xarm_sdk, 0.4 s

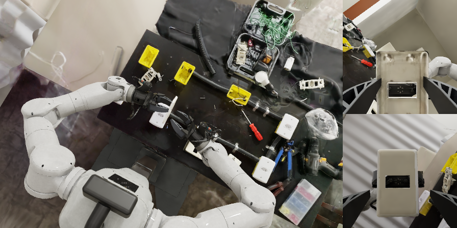R 335 -35 187, 29 94 19, 57 -1 -82, 88. L 365 6 211, 14 -99 10, -57 0 82, 73. Camera 246 -66 1150, 10 5 -99, 46 -89 0
right.set_servo_cartesian([335.2, -34.9, 186.8, -77.2, -32.4, -23.9])
right.set_gripper_position(835)
left.set_servo_cartesian([364.8, 5.8, 211.1, 83.0, -34.1, 11.9])
left.set_gripper_position(686)

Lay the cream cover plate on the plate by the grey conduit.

right.set_servo_cartesian([340.1, -8.9, 192.8, -76.7, -32.4, -24.0])
right.set_gripper_position(808)
left.set_servo_cartesian([364.9, 5.9, 210.9, 83.0, -34.0, 11.9])
left.set_gripper_position(307)
